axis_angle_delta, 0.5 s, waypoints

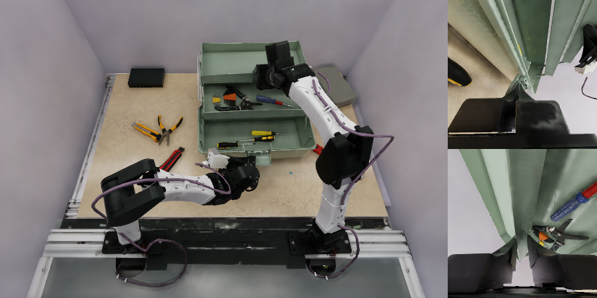R 525 -109 237, 73 6 -68, -68 -3 -73, 21. L 269 -88 100, 88 -21 -43, 38 -22 90, 0. Camera -109 12 864, 48 0 -88, 0 -100 0

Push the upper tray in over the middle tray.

right position: -7.8 -1.0 0.5; rotation: -0.24 0.84 -0.49 2.1; gripper: 0.0
left position: 0.2 0.5 -1.6; rotation: 0.81 0.58 -0.10 2.5
